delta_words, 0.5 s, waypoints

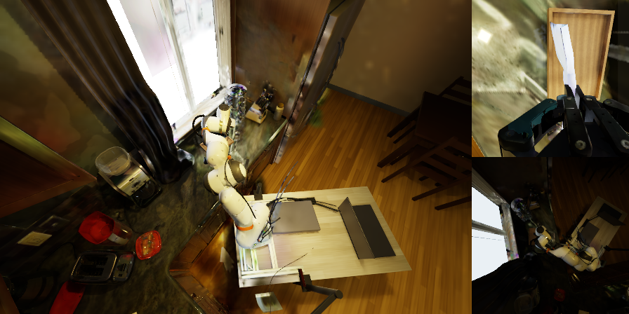R -110 1067 892, -12 98 15, -65 -19 74, 9. Camera 1267, 0 84 54, 100 0 0

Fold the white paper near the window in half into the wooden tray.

R left 39 down 58 away 51 tipaway 1 cw 6 tipleft 2 close 9
